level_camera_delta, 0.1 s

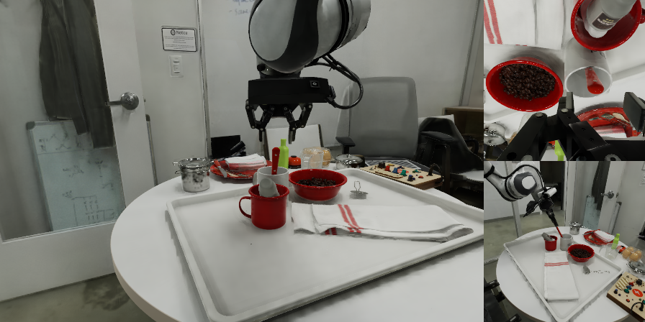R 75 112 610, 2 90 44, -100 -1 7, 52. Camera 310, -1 26 97, 100 3 0

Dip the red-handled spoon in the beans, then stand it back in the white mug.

R498493494493496499501
